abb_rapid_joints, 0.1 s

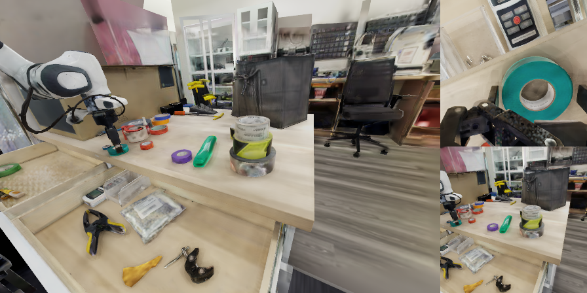R joints 10 25 -5 -116 4 141 27, 600 46 12, 0 0 -100, 44 90 -1, 88. Camera 269 -600 281, 79 42 -44, 43 -90 -7
MoveAbsJ [9.8,24.5,-5.4,-116.0,3.5,141.4,26.9], vmax, fine, tool0;
g_MoveTo 87.9;

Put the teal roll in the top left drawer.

MoveAbsJ [9.8,24.3,-5.5,-116.2,3.5,141.4,26.9], vmax, fine, tool0;
g_MoveTo 48.5;
